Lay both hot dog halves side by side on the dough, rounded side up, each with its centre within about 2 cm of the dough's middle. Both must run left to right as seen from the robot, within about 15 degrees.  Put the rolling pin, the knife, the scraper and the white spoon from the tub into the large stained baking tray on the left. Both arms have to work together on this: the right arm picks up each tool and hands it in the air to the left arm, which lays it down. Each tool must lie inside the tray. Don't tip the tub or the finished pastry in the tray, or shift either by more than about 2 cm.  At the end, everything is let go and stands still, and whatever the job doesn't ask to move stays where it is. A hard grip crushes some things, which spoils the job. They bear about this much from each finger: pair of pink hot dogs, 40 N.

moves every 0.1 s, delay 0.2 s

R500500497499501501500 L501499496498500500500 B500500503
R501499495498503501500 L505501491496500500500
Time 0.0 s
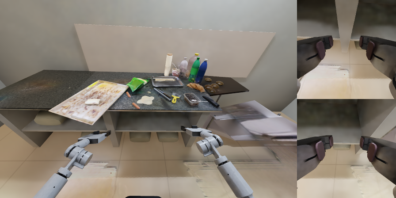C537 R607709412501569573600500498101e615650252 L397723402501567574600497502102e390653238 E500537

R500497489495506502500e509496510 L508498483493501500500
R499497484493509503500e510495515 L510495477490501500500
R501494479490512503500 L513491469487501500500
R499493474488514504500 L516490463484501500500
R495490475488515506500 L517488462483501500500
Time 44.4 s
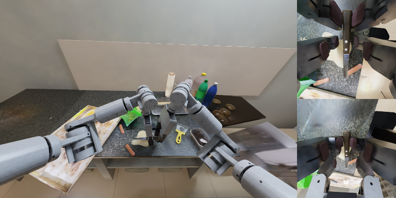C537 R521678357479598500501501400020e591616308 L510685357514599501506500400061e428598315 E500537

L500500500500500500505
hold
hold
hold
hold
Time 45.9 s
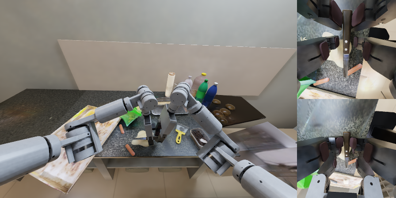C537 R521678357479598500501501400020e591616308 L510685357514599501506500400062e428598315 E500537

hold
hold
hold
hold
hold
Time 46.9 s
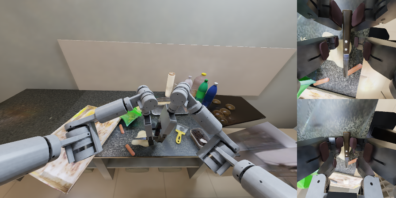C537 R521678357479598500501501400020e591616308 L510685357514599501506500400063e428598315 E500537

L499500500500500500507
hold
hold
hold
hold
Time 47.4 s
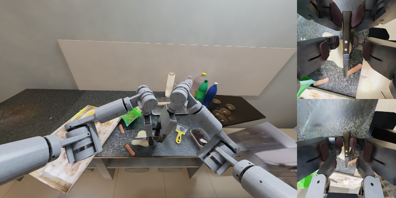C537 R521678357479598500501501400020e591616308 L510685357514599501506500400066e428598315 E500537

hold
hold
hold
hold
hold
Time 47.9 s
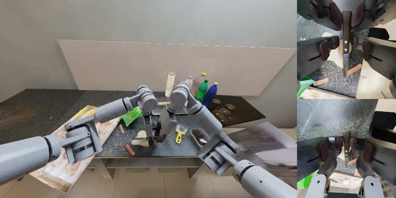C537 R521678357479598500501501400020e591616308 L510685357514599501505500400065e428598315 E500537

hold
hold
hold
hold
L500500500500500500505
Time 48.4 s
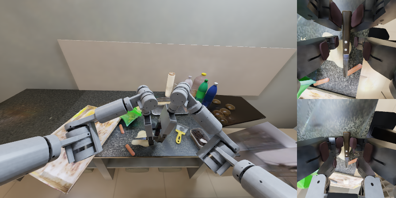C537 R521678357479598500501501400020e591616308 L510685357514599501505500400060e428598315 E500537

hold
hold
L500500500500500500506
hold
hold
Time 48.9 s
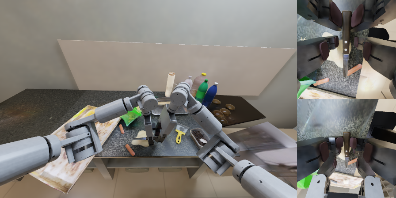C537 R521678357479598500501501400020e591616308 L510685357514599501505500400062e428598315 E500537

L500499500500500500506
hold
hold
hold
hold
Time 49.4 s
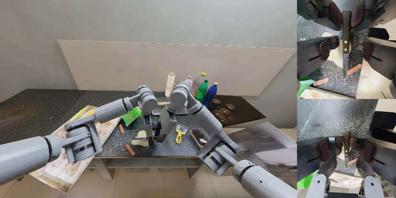C537 R521678357479598500501501400020e591616308 L510685357514599501505500400066e428598315 E500537

L500500500500500500460
L500500500500500500460
L500500500500500500495
hold
hold
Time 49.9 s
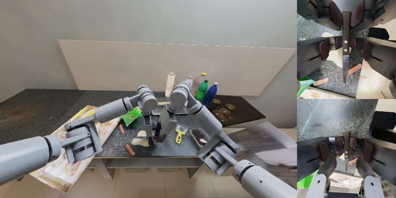C537 R521678357479598500501501400020e591616308 L510685357514599501505500400022e428598315 E500537

hold
hold
hold
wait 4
R501497500500500500540
R503494500500500500540
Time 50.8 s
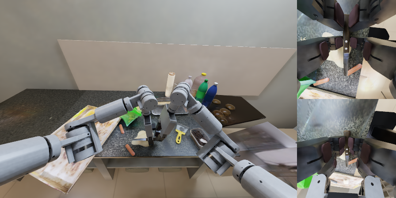C537 R521678357479598500501501400020e591615309 L510685357514599501505500400021e428598315 E500537

R506487500500500500540
R508481500500500500540
R512478501500500500525 L496496500
R516478501500500500507 L491492500
R514485501500509500500 L479484500500498499500
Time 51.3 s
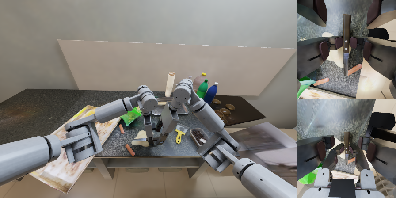C537 R524671357479598500501500400097e592614310 L510685356514599501505500400021e426599315 E500537

R511492501500518500500 L470478501500496499500
R513497500499523499500 L462474502501496499500
R515499500498526499500 L458471501501496499500
R516500500498527499500 L453474502501495499500
R517500499499527500500 L450477504501495498500
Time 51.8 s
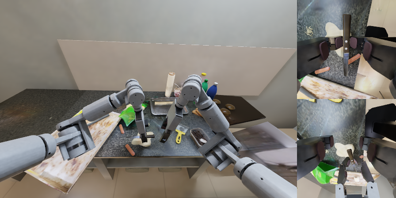C537 R533666358481598506468499405098e594615309 L494674356515599502511501401021e413601317 E500537

R517501499499528500500 L443482504501495498500
R517502499498528499500 L438487505500494499500
R516501499498527499500 L435491505500494499500
R516500499499527499500 L434494506501494498500
R519501499499528499500 L434497509501494498500
